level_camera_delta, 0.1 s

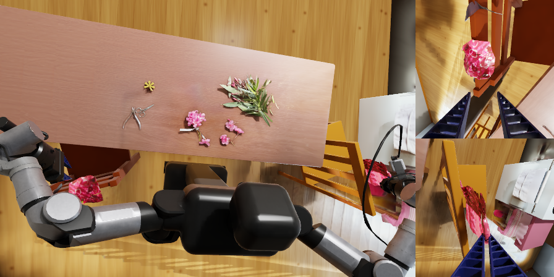R 929 863 -222, 43 90 13, 85 -45 27, 8. L -372 974 -181, 11 86 -50, -19 51 84, 45. Camera 1141, 16 98 -6, 99 -16 0

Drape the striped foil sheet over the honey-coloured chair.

R477515493499499502492 L500500500500500500501
